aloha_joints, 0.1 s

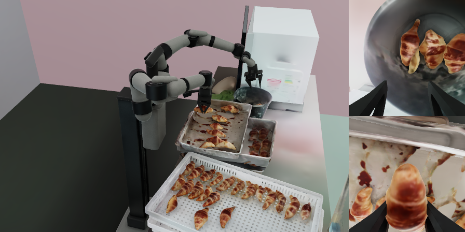R joints -102 51 -78 -123 5 -34 -78, 303 -4 331, -1 1 -100, -13 99 1, 38. L joints -92 62 -90 -67 22 -10 -59, 535 390 286, 29 -15 -95, -96 -3 -29, 49. Torso joints 707. Base. Camera 565 -1492 1318, -22 79 -56, 96 27 0
[-1.605, 1.077, -1.572, -1.164, 0.383, -0.174, -1.032, 0.54, -1.789, 0.884, -1.359, -2.152, 0.085, -0.595, -1.361, 0.42, 0.707, 0.000, 0.000, 0.000]

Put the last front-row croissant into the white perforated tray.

[-1.605, 1.077, -1.572, -1.164, 0.386, -0.174, -1.034, 0.56, -1.789, 0.884, -1.354, -2.151, 0.086, -0.600, -1.367, 0.41, 0.707, 0.000, 0.000, 0.000]
